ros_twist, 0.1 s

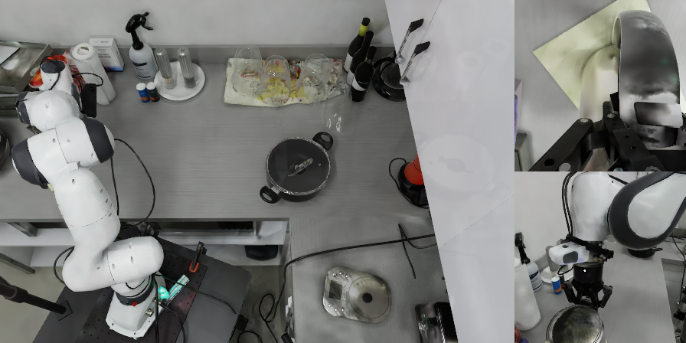R 425 489 181, -8 18 -98, -87 -49 -1, 39. Camera -122 -452 1474, 42 16 -89, 35 -94 0

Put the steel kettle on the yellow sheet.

twist: {linear: {x: 0.000, y: 0.000, z: 0.000}, angular: {x: 0.00, y: 0.00, z: 0.00}}
gripper: {position: 0.000}
